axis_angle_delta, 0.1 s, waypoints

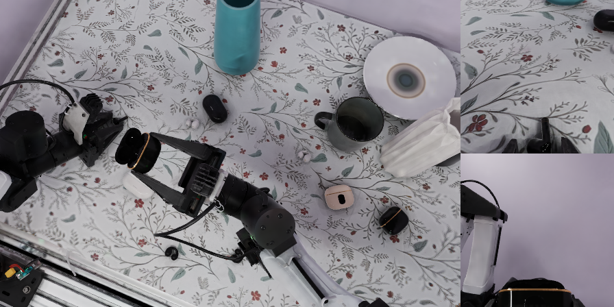R 273 139 253, 0 90 44, 99 -6 12, 54. L 351 313 13, 80 -39 -46, -43 -90 0, 32. Camera 185 -14 757, 25 10 -96, 37 -93 0

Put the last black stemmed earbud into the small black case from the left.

right position: -0.1 0.0 0.1; rotation: 0.71 0.26 0.65 0.3; gripper: 4.8
left position: 0.0 0.0 0.0; rotation: 0.66 0.33 -0.67 0.1; gripper: 2.7
